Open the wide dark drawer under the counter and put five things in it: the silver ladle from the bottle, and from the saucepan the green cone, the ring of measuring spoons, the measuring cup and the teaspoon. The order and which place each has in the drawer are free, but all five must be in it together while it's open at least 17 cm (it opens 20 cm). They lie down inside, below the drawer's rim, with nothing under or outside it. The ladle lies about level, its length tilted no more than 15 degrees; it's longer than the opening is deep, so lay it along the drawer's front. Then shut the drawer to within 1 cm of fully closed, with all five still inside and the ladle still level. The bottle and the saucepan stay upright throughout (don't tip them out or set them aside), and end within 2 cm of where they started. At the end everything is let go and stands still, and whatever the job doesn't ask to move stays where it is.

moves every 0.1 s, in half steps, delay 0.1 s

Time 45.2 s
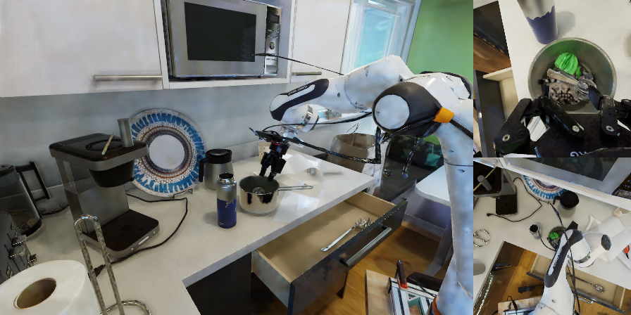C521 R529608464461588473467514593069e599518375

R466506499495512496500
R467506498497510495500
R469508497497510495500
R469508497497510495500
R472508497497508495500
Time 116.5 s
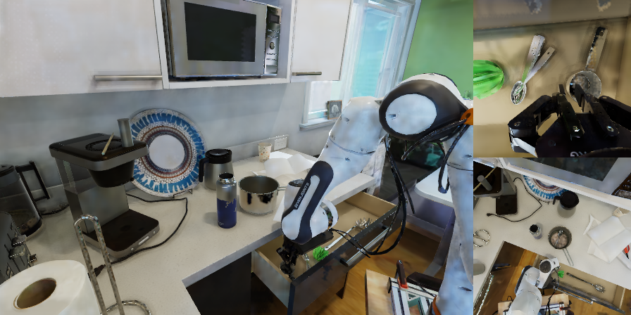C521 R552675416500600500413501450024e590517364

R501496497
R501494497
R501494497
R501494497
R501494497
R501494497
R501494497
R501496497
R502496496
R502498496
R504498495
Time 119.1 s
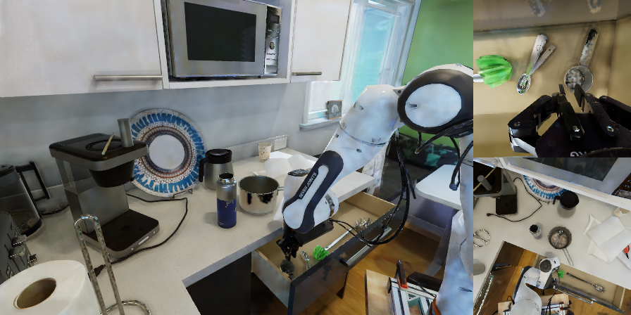C521 R551663417501600500414501450024e598512359

R504322492
R497330507501500502500
R488336525
R473352554500500500500
R461366579
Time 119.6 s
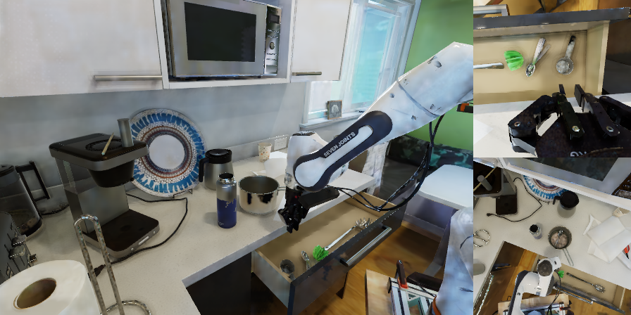C521 R550631417498600498414497449024e620504347

R453392596501498497500
R446412603
R442440604498494497500
R437460604496494498500
R436474605496494498500
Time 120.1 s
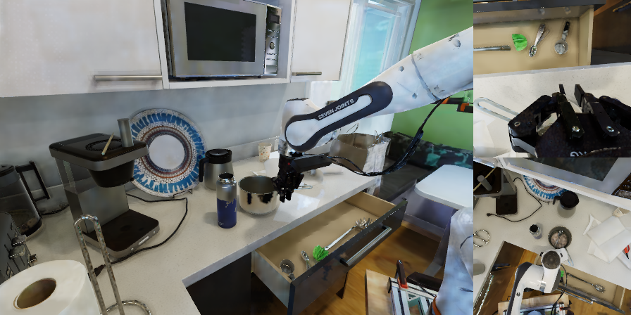C521 R543610430496600498414495449024e621504347

R446490589497496495500
R446502591497496495500
R441510595498496497500
R436512603496494498500
R448514585498496497500
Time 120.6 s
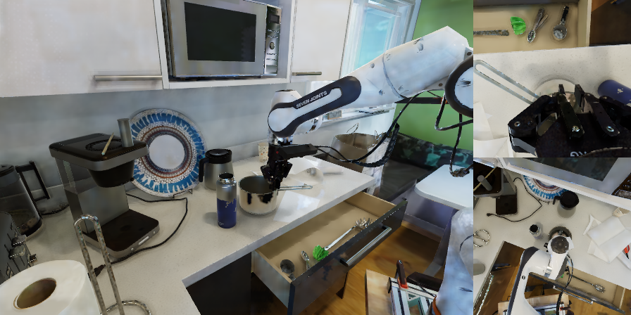C521 R535606442495600496415494448024e610506354

R452520583498496497500
R454524576
R456524570497496499500
R464522558
R466522554
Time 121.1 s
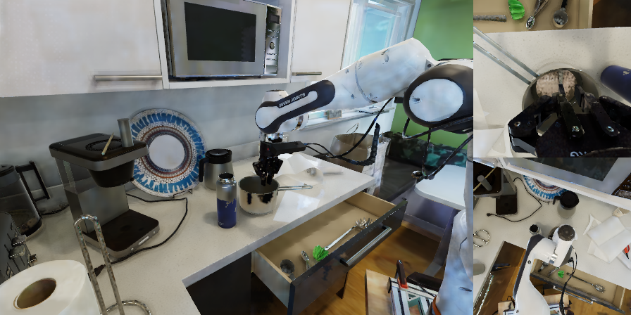C521 R529607452495600495415493448024e600511361

R470520549
R471518546
R471518543
R472518540497496499500
R473520539
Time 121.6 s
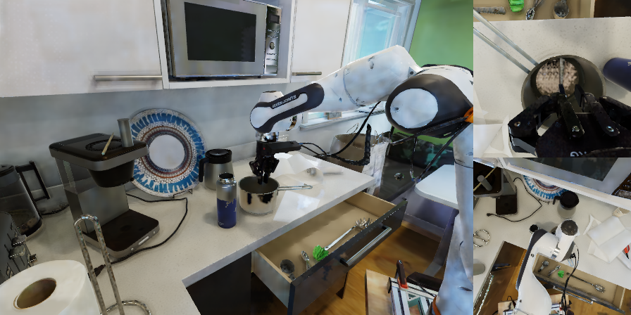C521 R527608457495600494415493448024e596514364

R473520539
R474520537
R477518530
R479516526
R483516521
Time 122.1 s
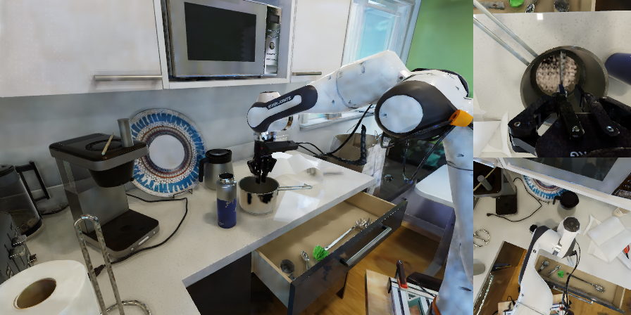C521 R525609460495600494415492447024e593516367

R483514518
R485514517
R485514517
R487514516
R490512514
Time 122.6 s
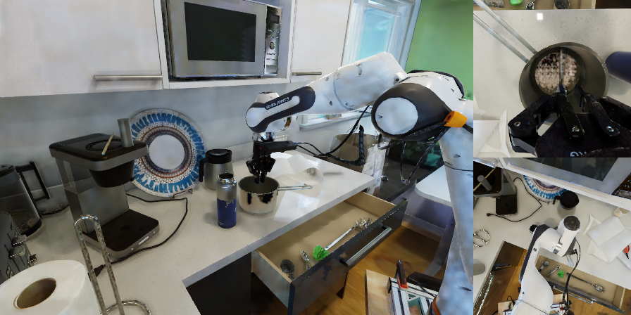C521 R524610462495600493416492447024e592517368

R494506509
R497500502
R499496498
R501494497
R502494496
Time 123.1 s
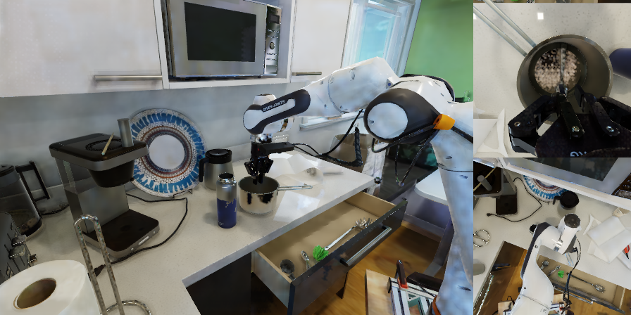C521 R522612463495600493416492446024e590519370

R504496495
R504498495
R504498495
R504498495
R504498495
R504498495
R504500495
R504500495
R504502495
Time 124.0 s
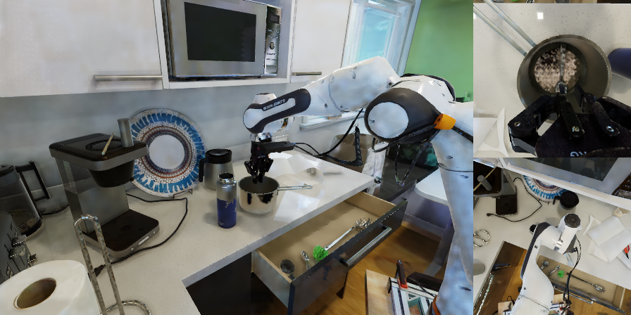C521 R522611463495600493416492446024e591519370

R503502498
hold
hold
hold
hold
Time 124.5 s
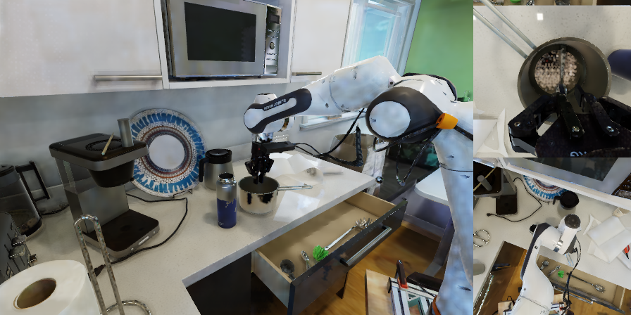C521 R523611463495600493416492446024e591519370

hold
R496528501502498499500
R493554500502496499500
R491576501
R489590502
R487590506
R487582506
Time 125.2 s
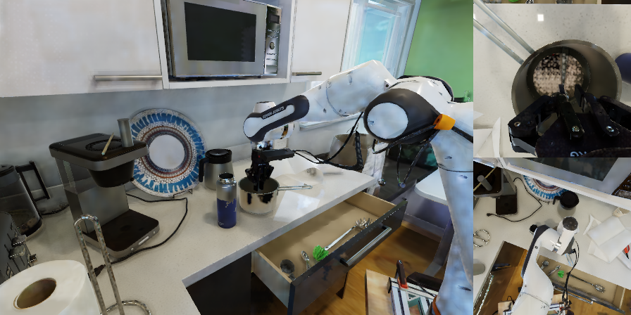C521 R523620461496600492416493446024e590520370

R487558509
R488548511
R488540511
R488536511
R489534509
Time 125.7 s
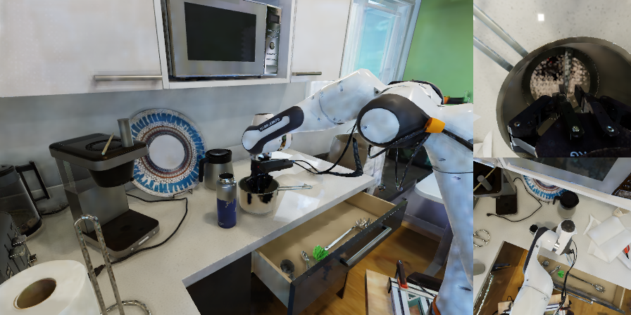C521 R523629461497600492416493446024e587522372

R489534509
R488532511
R488530511
R488530511
R488528511
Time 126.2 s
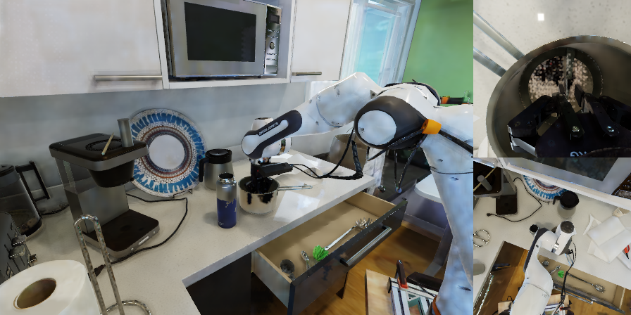C521 R523633460497600492416493446024e586523372

R491526511
R491522511
R491518511
R489514512
R489512512
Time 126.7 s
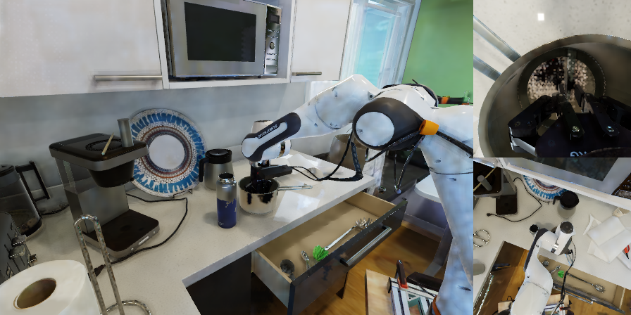C521 R523635460497600492416493446024e586524373

R491510511501498502476
R494508509501498502476
R496504508501500502479
R496498508500500500490
R496498505500500500493
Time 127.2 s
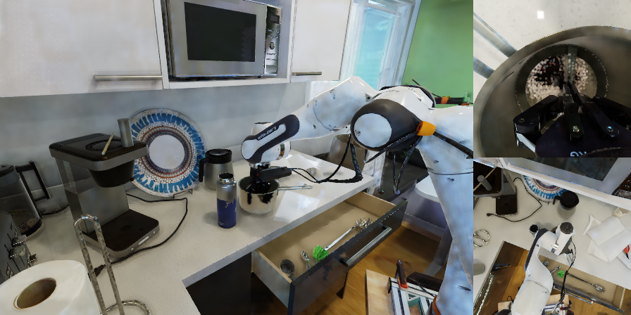C521 R522637461496600493417492445007e585524373

R496498505500500500493
R496498505500500500493
R497498502
hold
hold
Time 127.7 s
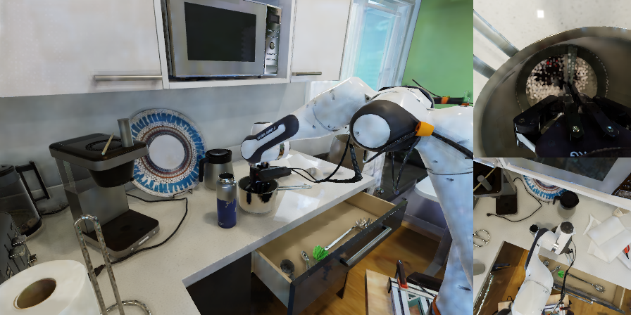C521 R521637462495600493417492445007e585525374

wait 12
R504496499
R504494499
R507488500503500501493
R507484500
R508478502508500504493
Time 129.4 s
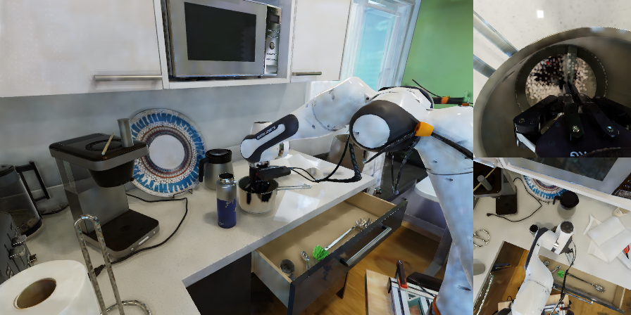C521 R521637462495600493417492445007e585525373

R511472502512500507493
R512464504517500511493
R517462503521500513493
R517458501525500517493
R517454496528498517493
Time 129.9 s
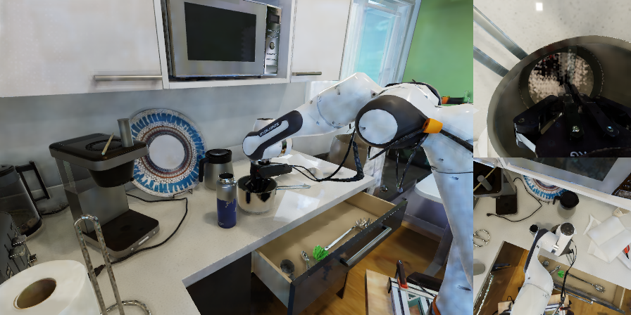C521 R521632464491600498417491445007e588522372

R515448490532498519493
R514442486533498521493
R515436483527498516493
R517432479517498508493
R520426480511496502493
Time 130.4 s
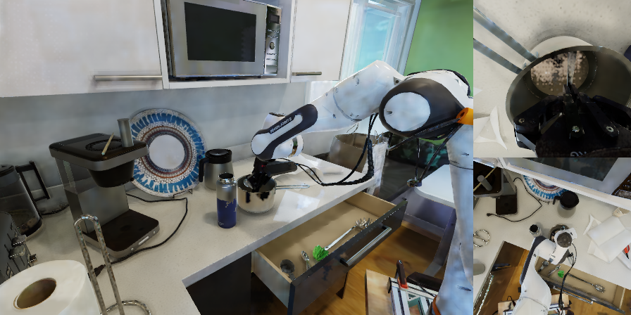C521 R520623465479597513418490444007e595515365

R519422485507498500493
R526412478503502498493
R532400469499508496493
R542418455496516493493
R549438443493522493493
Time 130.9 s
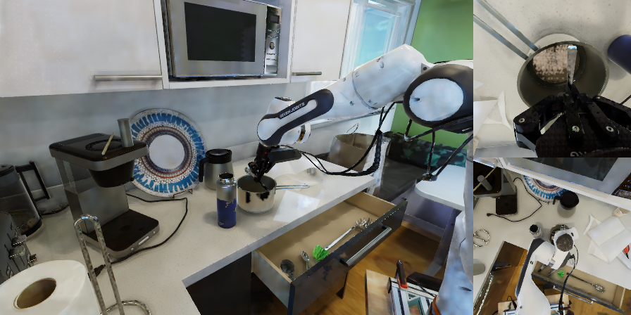C521 R522607463478596515418490444007e602510360

R557470434490528492493
R564496426489532491493
R567512420489534491493
R570518417488534489493
R569516416487534492493
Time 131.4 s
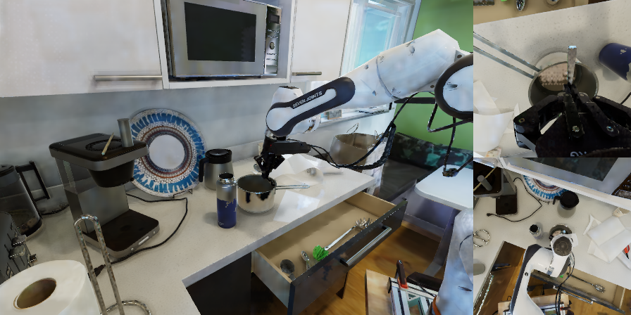C521 R529601454484598511409490459007e610506354

R569514416487534492493
R569514416487534492493
R568514414487534492493
R568514414487534492493
R567514412489534491493
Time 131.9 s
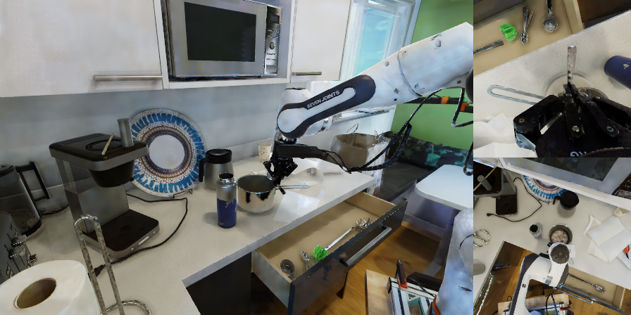C521 R539603442490599503403491480007e618504349

R568516414489534491493
R567518417489534491493
R567524420490534492493
R569530423490534492493
R567544424492532491493
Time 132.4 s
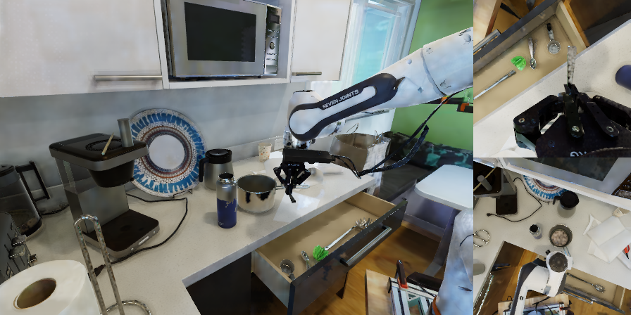C521 R548606429494600495400494501007e625503344

R564558426492530491493
R558574432492528491493
R551586442493524493493
R538578456497520495493
R525586469502514499493
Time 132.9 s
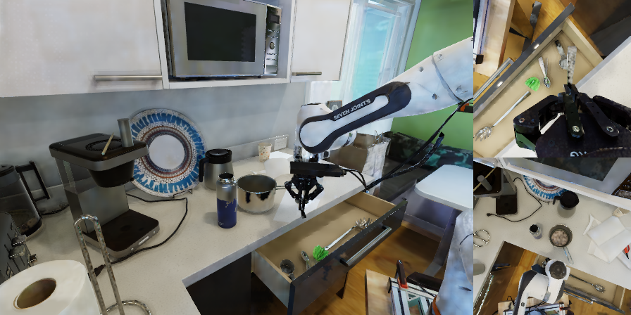C521 R557616419498599488401500517007e629503342

R514594478503512501493
R509590484503508501493
R507598488503508501493
R504604495
R502596496
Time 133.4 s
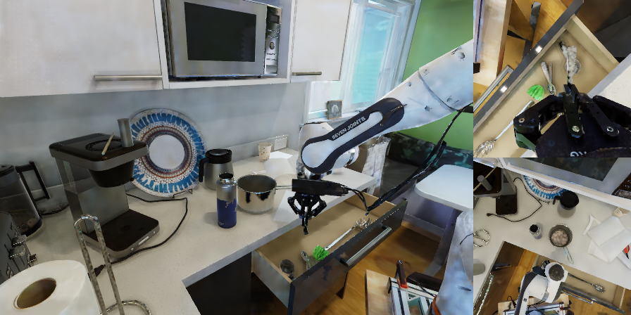C521 R560629416498599487402501522007e626503344

R502600496
R502604496
R501594494
R501600494503492501493
R501604494503488501493
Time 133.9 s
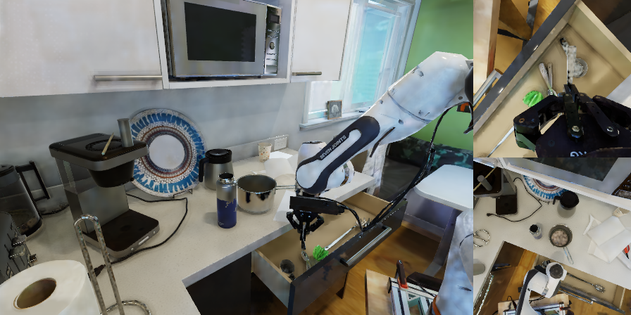C521 R560645416497599487403501524007e616505351

R502594496503488501493
R504598495503482501493
R503596498504478499493
R502574499504482499493
R501566502504480499493
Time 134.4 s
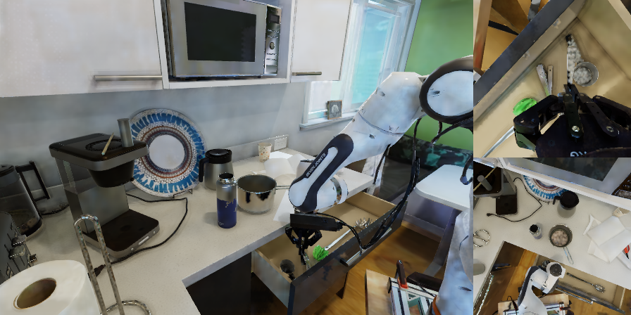C521 R560661415498599486401500516007e604509358

R499560506504476499493
R500544507503480501493
R503544508503482501493
R504542509504482502493
R504540509506482501493
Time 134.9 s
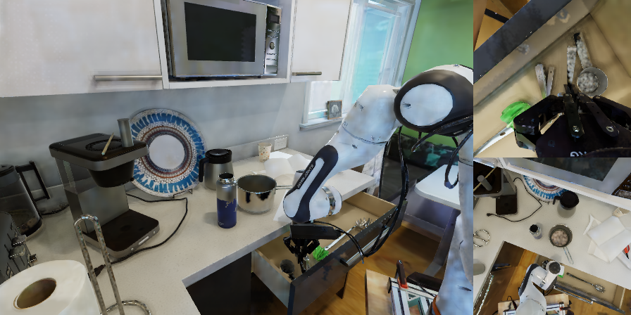C521 R559669414500599486400501505007e597513363

R506534508506484501493
R504532507504490499493
R503528505504494499493
R503526505
R503524505
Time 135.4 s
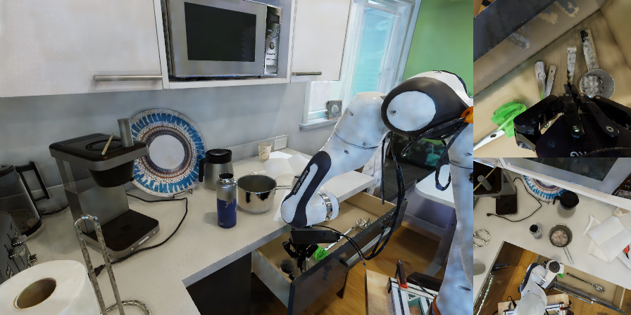C521 R559674415501599486400501498007e593516365

R506524506
R506520506
R506516506
R506512506504498502514
R506508506504498502509
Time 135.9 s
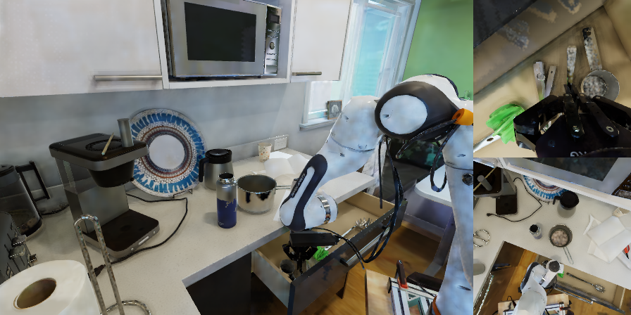C521 R559677415501599486400501498008e591517367

R506508506506498501509
R506506506
R506506501
R507506496
R507502496
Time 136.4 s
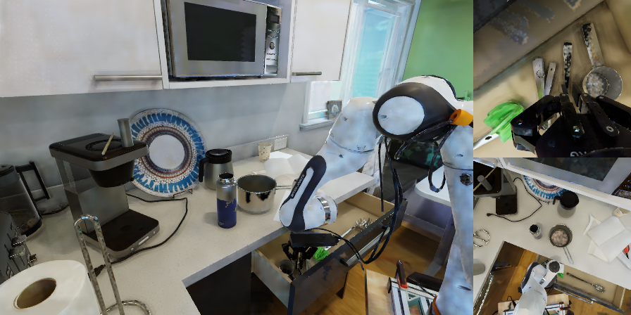C521 R559678416501599488400500497016e591518368

R506500494
R504498495
R501496497
R499496498
R499496498
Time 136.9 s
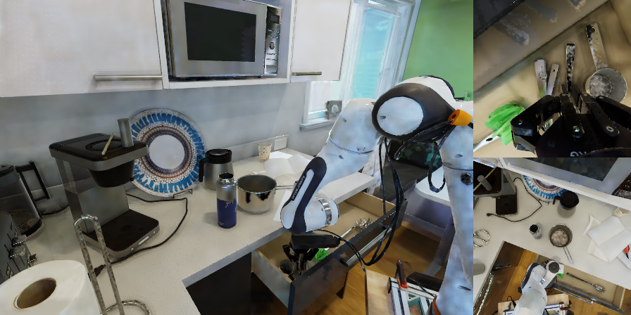C521 R560678416501599488400501497016e591518368

R499496498
R499496498
R499496498
R499496498
R499496498
R499496498
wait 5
R502452499
R502402499
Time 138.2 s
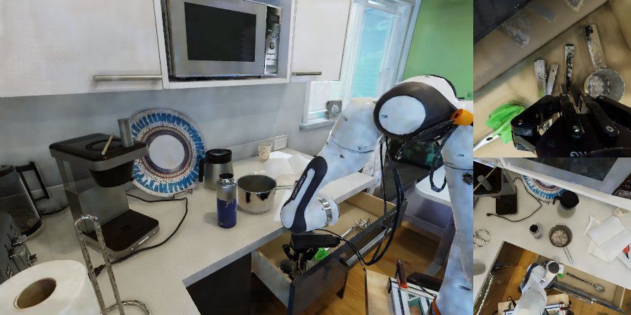C521 R560678416501599488400500497016e592517366

R503356498
R506328494
R529326490497498502500
R555336490497494502500
R585386491497490502492
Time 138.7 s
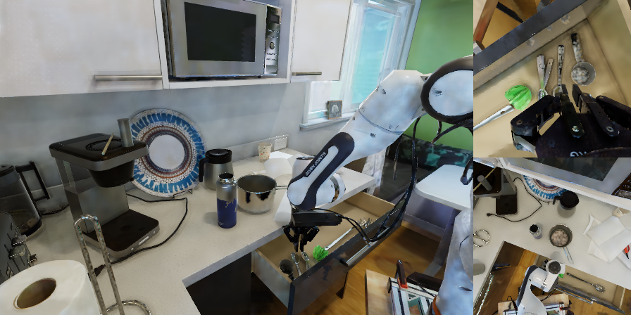C521 R559654417499599488400498494016e607508356

R604430493497486502492
R615466496497482502494
R619492498497478502495
R618504501497476502495
R615508503497476502495
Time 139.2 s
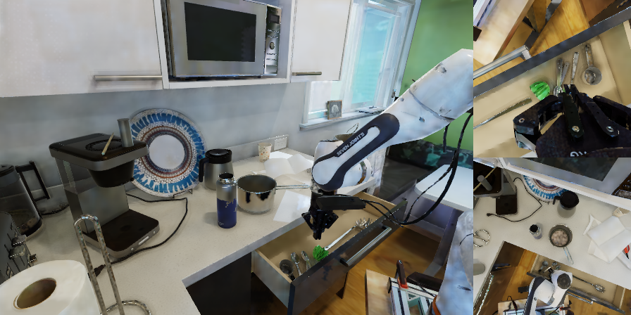C521 R575643416495599486401493485005e626503347

R614508501496476505500
R614506501496474505500
R614504501496474505500
R614500498496472505490
R613498497496472505497
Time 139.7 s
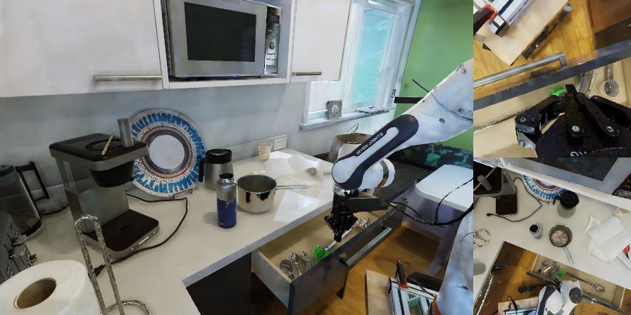C521 R593645416492598483405487470003e633503344

R614496494496472505498
R613494492496472505500
R613494490496472505500
R613494490496472505500
R606514490496474505500
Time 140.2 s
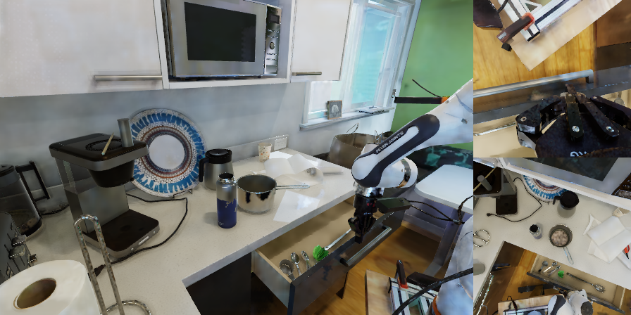C521 R611646414490597479413481455000e639504341

R598536492498476504500
R587548493497478502500
R568564501498486497500
R547576509500492493500
R528582520501496490500
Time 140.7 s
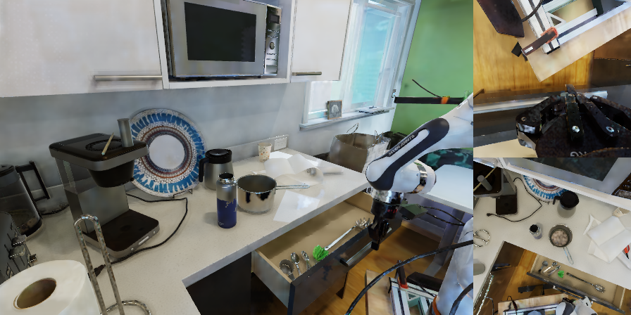C521 R623651411485596476421474445000e640504343

R520586527499496488500
R519566536500496486500
R523546542499496484500
R520524552500496486500
R512510554502498489500
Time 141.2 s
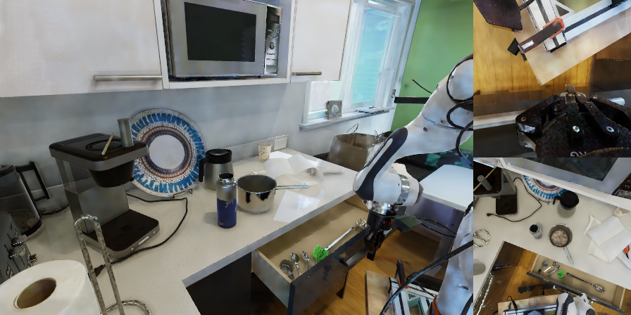C521 R622662411486596475421474444000e626505357

R503506558502498492500
R497504560500498493500
R479502581510502501500
R464500601521504506500
R454500615529506512500
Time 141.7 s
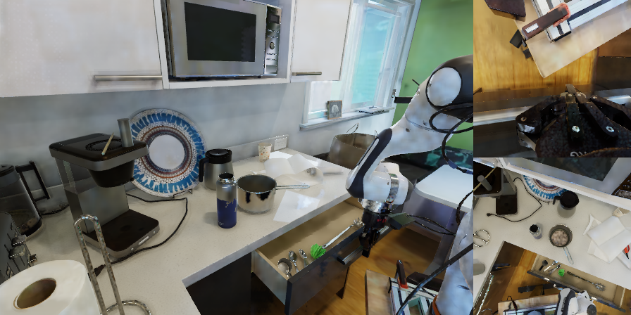C521 R619663417485596477421475444000e620507361

R451498621534508516500
R449498623535508517500
R452498623535508517500
R452498623533506514500
R453500625529506512500
